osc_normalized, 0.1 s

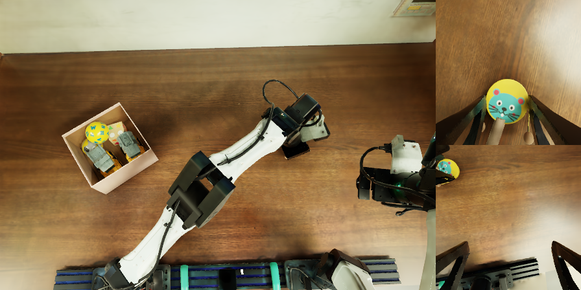R 193 -353 196, 26 -14 -96, -15 -98 10, 95. L 358 -226 33, 9 -46 -88, -97 -25 3, 50. Camera 71 25 792, 36 -1 -93, -3 -100 0

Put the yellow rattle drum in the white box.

[0.000, 0.000, 0.000, 0.000, 0.000, 0.000, -1.00, -0.006, 0.092, 0.038, 0.016, 0.012, 0.037, 0.80]
